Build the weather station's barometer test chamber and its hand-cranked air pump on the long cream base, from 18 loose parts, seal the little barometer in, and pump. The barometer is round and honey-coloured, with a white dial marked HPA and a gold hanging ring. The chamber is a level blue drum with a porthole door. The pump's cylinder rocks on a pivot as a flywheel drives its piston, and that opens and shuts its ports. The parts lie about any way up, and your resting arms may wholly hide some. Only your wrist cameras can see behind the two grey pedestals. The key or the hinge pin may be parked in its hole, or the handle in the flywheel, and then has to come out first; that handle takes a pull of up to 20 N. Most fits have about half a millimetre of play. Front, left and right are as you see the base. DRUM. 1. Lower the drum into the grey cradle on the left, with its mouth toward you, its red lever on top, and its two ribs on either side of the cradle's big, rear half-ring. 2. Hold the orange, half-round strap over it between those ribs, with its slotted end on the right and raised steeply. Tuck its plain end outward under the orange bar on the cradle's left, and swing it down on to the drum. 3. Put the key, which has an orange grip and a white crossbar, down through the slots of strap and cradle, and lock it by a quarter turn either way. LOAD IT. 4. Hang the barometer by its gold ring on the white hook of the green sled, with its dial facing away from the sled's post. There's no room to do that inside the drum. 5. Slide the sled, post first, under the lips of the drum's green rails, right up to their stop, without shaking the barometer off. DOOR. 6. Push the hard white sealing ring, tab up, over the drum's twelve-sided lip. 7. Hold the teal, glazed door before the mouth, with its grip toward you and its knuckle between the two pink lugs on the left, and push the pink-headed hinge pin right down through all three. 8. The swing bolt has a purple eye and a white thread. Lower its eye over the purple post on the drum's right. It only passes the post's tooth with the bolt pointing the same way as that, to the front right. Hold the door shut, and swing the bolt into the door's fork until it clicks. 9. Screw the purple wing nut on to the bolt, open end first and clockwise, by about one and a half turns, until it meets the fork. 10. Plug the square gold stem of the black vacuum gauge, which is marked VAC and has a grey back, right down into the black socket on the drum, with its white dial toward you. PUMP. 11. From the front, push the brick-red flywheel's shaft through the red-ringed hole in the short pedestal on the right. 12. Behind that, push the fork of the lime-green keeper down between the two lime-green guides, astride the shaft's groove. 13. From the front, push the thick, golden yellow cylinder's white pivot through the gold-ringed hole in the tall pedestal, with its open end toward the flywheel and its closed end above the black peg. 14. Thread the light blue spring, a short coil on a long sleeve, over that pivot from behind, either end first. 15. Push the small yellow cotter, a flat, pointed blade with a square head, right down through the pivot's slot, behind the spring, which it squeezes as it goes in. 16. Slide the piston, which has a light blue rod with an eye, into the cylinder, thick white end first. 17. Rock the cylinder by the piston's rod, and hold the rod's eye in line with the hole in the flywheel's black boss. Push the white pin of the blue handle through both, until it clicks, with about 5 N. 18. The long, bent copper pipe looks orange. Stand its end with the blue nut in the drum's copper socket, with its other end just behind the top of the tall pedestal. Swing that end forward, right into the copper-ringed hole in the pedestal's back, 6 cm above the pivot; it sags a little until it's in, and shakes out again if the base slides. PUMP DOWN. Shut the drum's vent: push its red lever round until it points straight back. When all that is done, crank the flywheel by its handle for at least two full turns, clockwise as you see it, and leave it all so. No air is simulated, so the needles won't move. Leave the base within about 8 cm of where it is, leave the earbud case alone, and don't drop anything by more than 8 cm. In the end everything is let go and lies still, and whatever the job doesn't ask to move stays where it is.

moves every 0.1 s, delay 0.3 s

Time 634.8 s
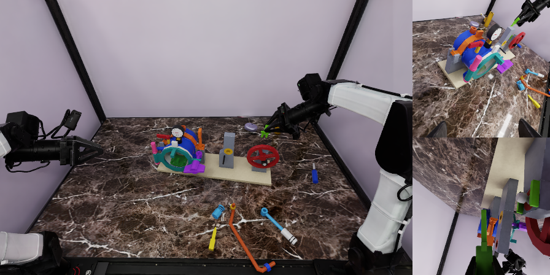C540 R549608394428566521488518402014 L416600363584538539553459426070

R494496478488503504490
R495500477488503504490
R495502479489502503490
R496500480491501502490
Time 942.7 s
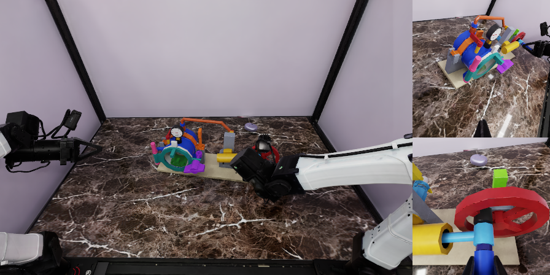C540 R540624368515550585598503482018 L416600363584538539553459426000

R503498500
R506495499500501499490
R508494499
R510493498
R513493498
R515492498
R516494497
R516497497
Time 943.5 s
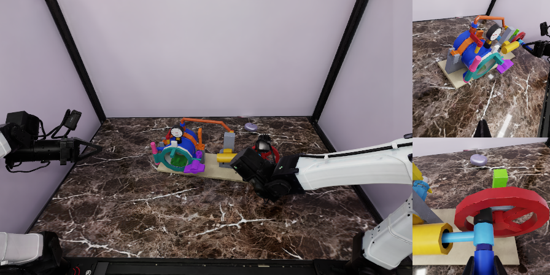C540 R541623368515550585598503481018 L416600363584538539553459426000

R515499497
R515501496499499499490
R514503496
R514504496
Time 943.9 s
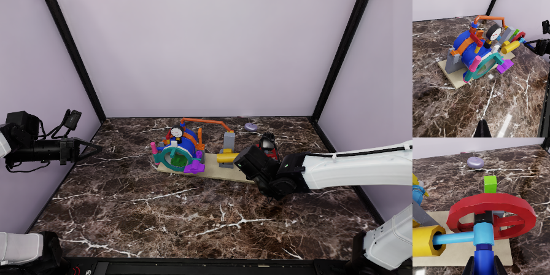C540 R543621368516550585598503481018 L416600363584538539553459426000

R512505497
R510506497
R508506497
R506506497499498502490
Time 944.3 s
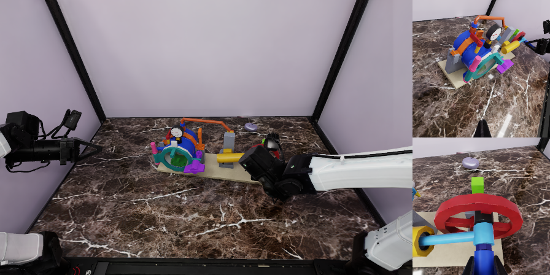C540 R547622367517550585598500480018 L416600363584538539553459426000

R504506497499498503490
R503506497500498503490
R503507497500498503490
R503507497500497503490
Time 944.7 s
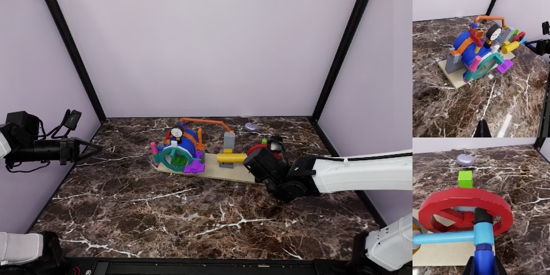C540 R550624366518551584598499480018 L416600363584538539553459426000

R502505498500497503490
R501502498500498503490
R500500498500498503490
R500500498
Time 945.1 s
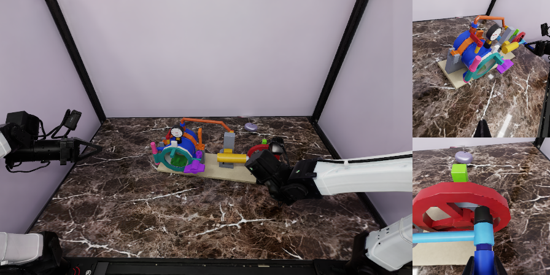C540 R551626366517551584598499480018 L416600363584538539553459426000

R500500498
R500500498
R500500498
R499501498
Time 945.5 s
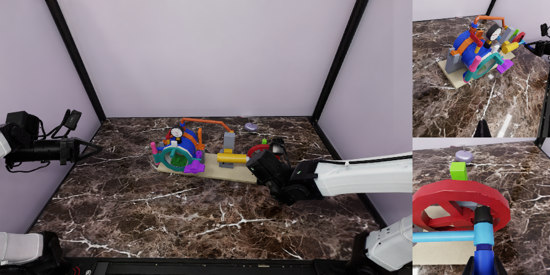C540 R551626366517551584598500481018 L416600363584538539553459426000

R500501498
R500502498
R500502498
R500502499
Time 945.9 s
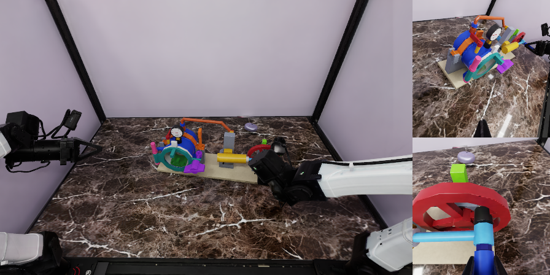C540 R551625366515551585598503481018 L416600363584538539553459426000

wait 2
R501505499
R501509498
R501511498
R500511499
R499512499
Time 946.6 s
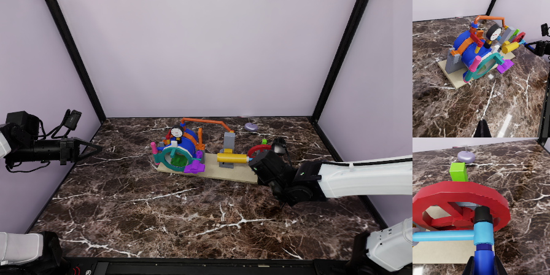C540 R551626366514551585598503482018 L416600363584538539553459426000

R497513499499499499490
R496514499
R495513500
R494513500
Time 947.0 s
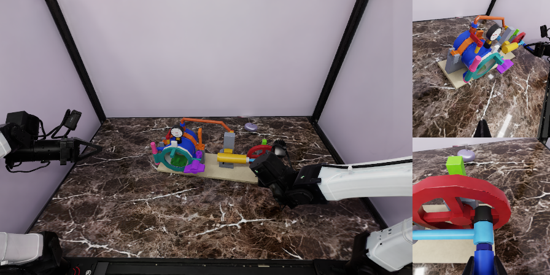C540 R551628366514551585598504482018 L416600363584538539553459426000

R493512501
R492511501
R492510501500499500490
R491509501
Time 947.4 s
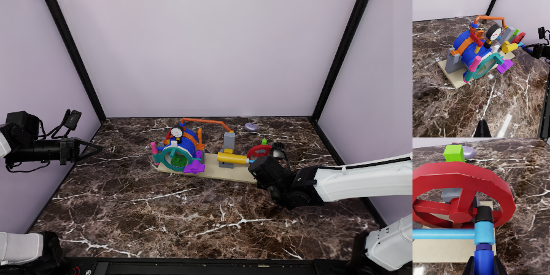C540 R551631366514551585598503482018 L416600363584538539553459426000

R490508501
R488507501
R487506502500500501490
R489505502501501501490
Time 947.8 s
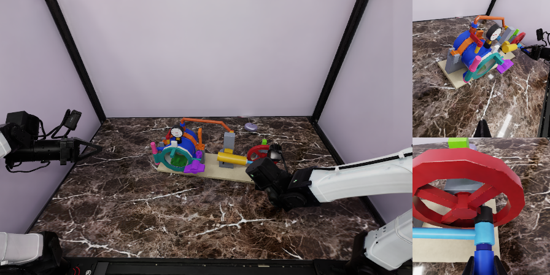C540 R549633366514551585598503483018 L416600363584538539553459426000

R489503502500502500490
R491502502
R493502502
R495501501
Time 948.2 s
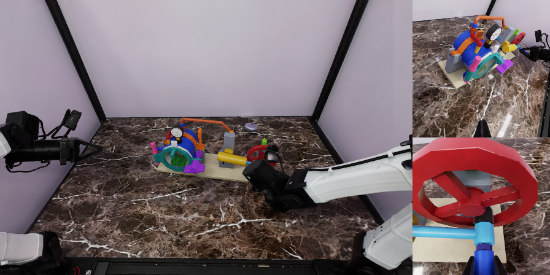C540 R547634367514550585598503483018 L416600363584538539553459426000

R496501501
R496501501
R496501501
R497501501
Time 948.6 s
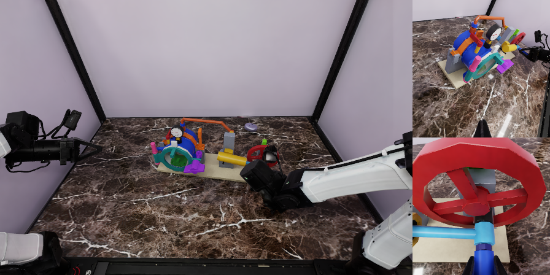C540 R546634367514550585598503482018 L416600363584538539553459426000

R498501501
hold
hold
hold
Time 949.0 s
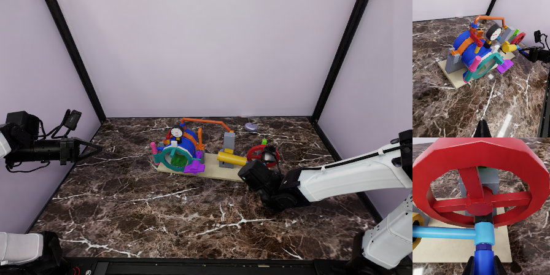C540 R546634367515551585598502481018 L416600363584538539553459426000

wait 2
R499500500500499500526
R499500500500499500526
R499500500500499500524
hold
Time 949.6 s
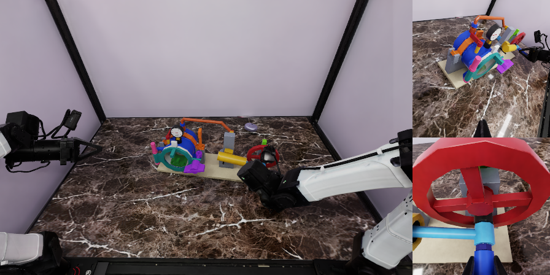C540 R545634367515551585598502481030 L416600363584538539553459426000

hold
hold
hold
R501498497500500500500
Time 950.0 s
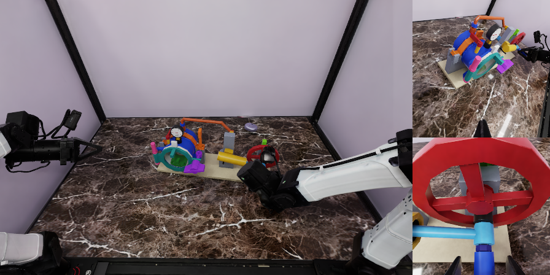C540 R546635367515551585598501481042 L416600363584538539553459426000

R502497494500500499500
R502496492
R503494490
R502493489
R502492489
R503491490
R503491490
R503489491502503500500
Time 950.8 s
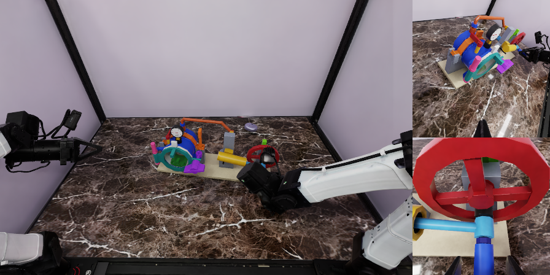C540 R545634365514552584599501483042 L416600363584538539553459426000

R502487492502503500500
R502486493503503500500
R502486493503503500500
R503486492503503500500
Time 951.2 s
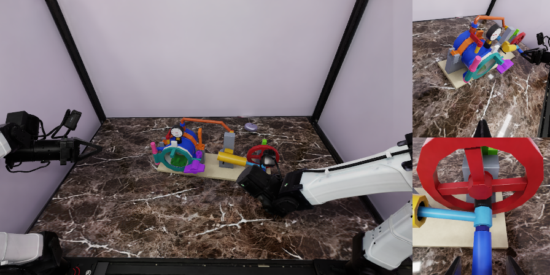C540 R545634362514553584599499483042 L416600363584538539553459426000

R503486492503503500500
R501485493503502501500
R500485493504502502500
R499485493504502502500
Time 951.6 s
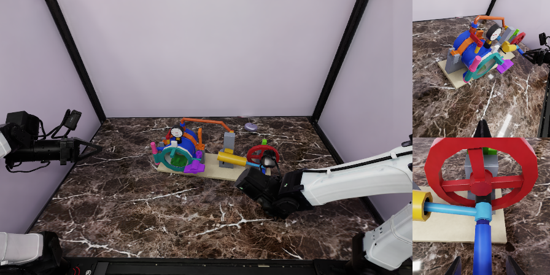C540 R544633359515553583599499483042 L416600363584538539553459426000

R499486493504503503500
R500487496503503502500
R502488498503503502500
R503490500503503501500
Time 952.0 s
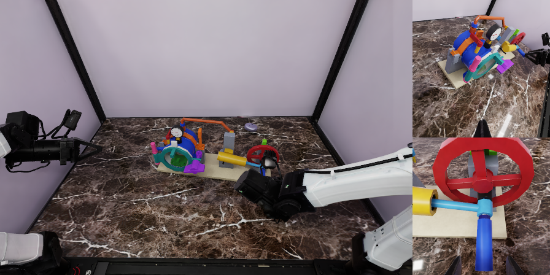C540 R543631357513553584599501484042 L416600363584538539553459426000

R503490500503502501500
R503491500503502500500
R503490500504502500500
R502491500503502500500
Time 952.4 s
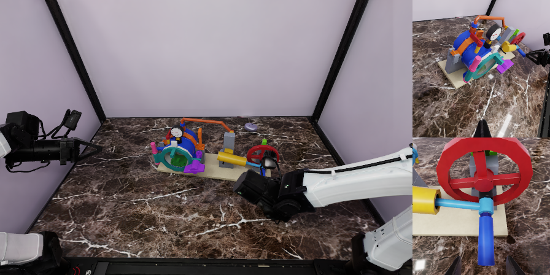C540 R543631356513553584599502483042 L416600363584538539553459426000

R501494500
R501497500
hold
hold
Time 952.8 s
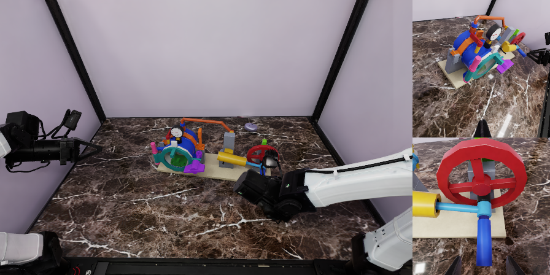C540 R543628356514551585598503482042 L416600363584538539553459426000

hold
hold
R501488508493498498500
R502475515486497495500
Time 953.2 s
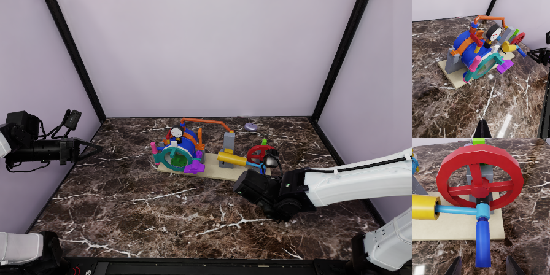C540 R544628357515551585598502481042 L416600363584538539553459426000

R507462519479495494500
R515459517474493493500
R524472506470488491500
R529483497467485490500
R530496490466482492500
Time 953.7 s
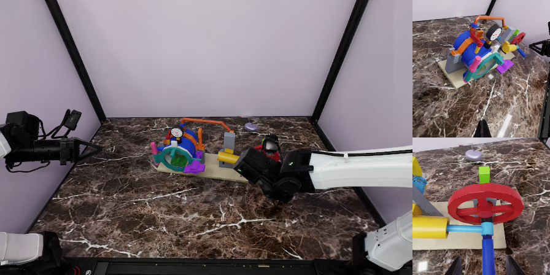C540 R544614364515558580598503480042 L416600363584538539553459426000

R528502486466480495500
R523510483468477500500
R518513482470476505500
R512515482474474510500
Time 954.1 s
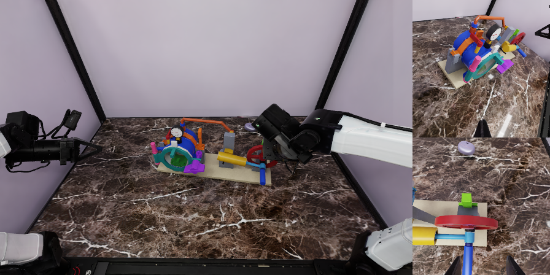C540 R556605365512578562599493489042 L416600363584538539553459426000

R507514484477473514500
R501511485483472518500
R498511486486472521500
R495510487491472523500
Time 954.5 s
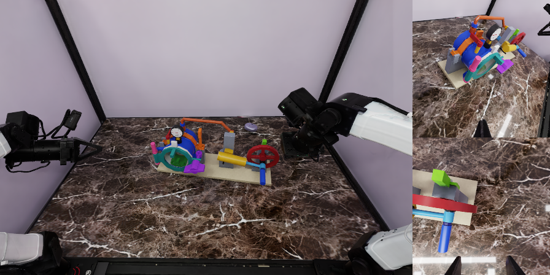C540 R565608363499590544600499505042 L416600363584538539553459426000

R494511487494472524500
R493507489499472525500
R491502493504473527500
R490495496510474528500
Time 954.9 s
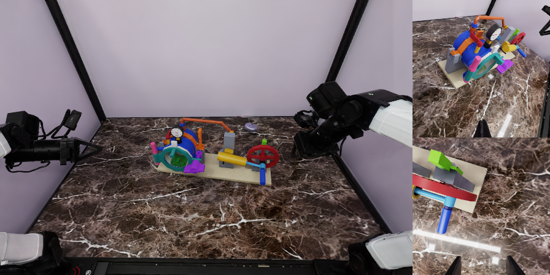C540 R569609361480591535597514518042 L416600363584538539553459426000

R490491499514476528500
R491486500518477527500
R492483502521479526500
R494480502524481525500
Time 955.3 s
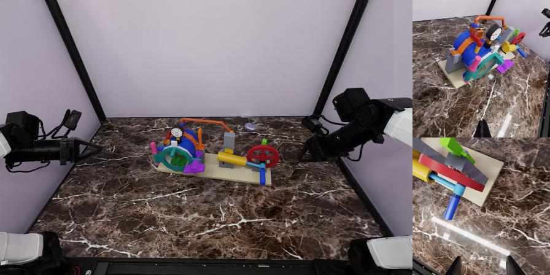C540 R572610359458584533589532533042 L416600363584538539553459426000

R495478502526482524500
R496476501527484522500
R497475501528486521500
R494480500522488517500
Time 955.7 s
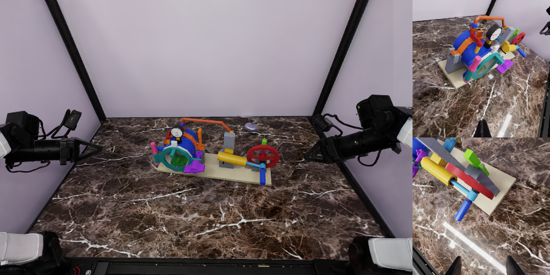C540 R575607359441570540579540547042 L416600363584538539553459426000

R491485500516490513500
R489488500511491510500
R490492500508493509500
R491494500506494509500
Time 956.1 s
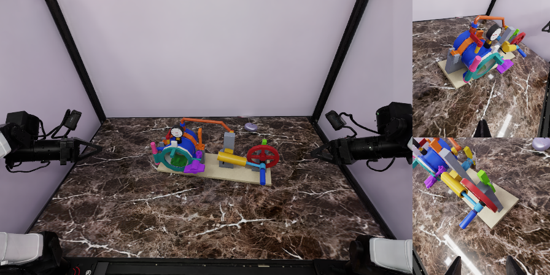C540 R577602360432556548572538558042 L416600363584538539553459426000

R492495500505494509500
R492495499504495508500
R494494500503496507500
R496495500502498506500
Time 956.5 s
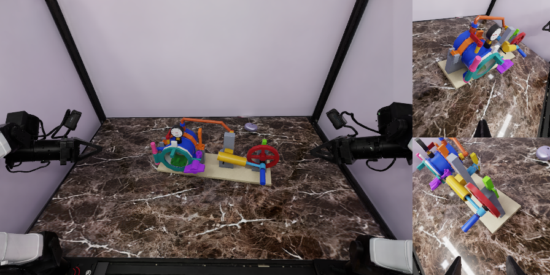C540 R576602360429552548569537562042 L416600363584538539553459426000

R497496500501499504500
R499498500
R499500499
hold
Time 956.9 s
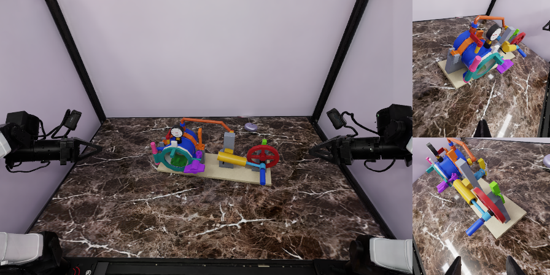C540 R574601360425547547565538566042 L416600363584538539553459426000

hold
hold
hold
hold
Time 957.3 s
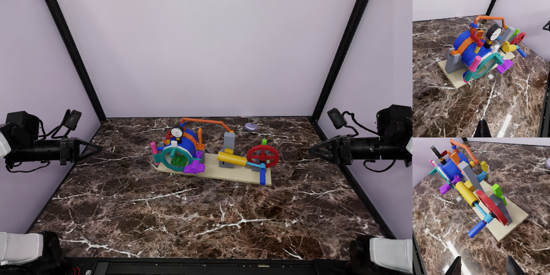C540 R574600360425546547564539566042 L416600363584538539553459426000

hold
hold
hold
hold
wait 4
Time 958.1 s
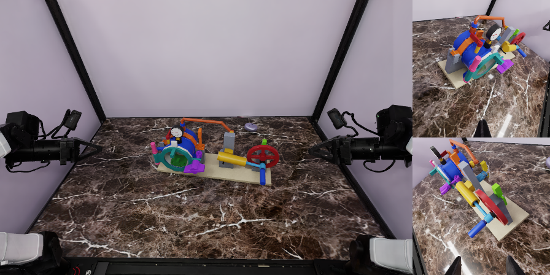C540 R574600360425546547565539566042 L416600363584538539553459426000

done
